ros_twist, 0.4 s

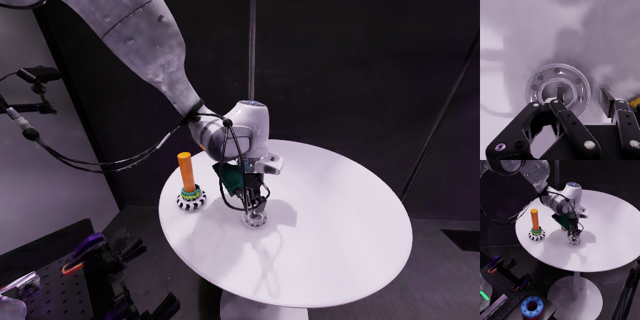R 592 -113 17, 0 -1 -100, 34 94 -1, 46. Camera 254 -418 454, 60 63 -48, 72 -69 -1

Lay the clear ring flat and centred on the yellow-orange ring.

twist: {linear: {x: 0.000, y: 0.002, z: 0.001}, angular: {x: 0.00, y: 0.00, z: 0.00}}
gripper: {position: 0.046}
